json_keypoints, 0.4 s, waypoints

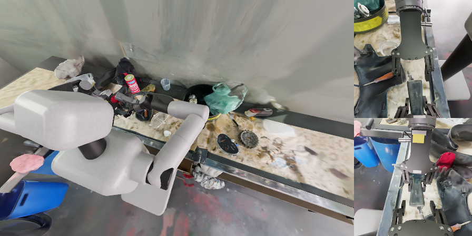R 314 204 170, -5 76 -65, 100 7 0, 56. L 309 262 149, 2 -63 -78, -100 -3 0, 32. Camera -21 -293 850, 50 16 -85, 31 -95 0
{"right": {"points": [320.2, 113.5, 248.0, 275.9, 201.6, 169.9, 351.5, 207.3, 170.2]}, "left": {"points": [306.2, 337.8, 242.4, 282.4, 261.6, 149.1, 334.8, 263.3, 149.1]}}

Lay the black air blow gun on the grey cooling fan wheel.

{"right": {"points": [317.4, 130.2, 227.7, 272.4, 218.3, 149.7, 348.7, 224.2, 149.8]}, "left": {"points": [306.2, 337.8, 242.4, 298.6, 262.1, 149.1, 318.6, 262.7, 149.2]}}
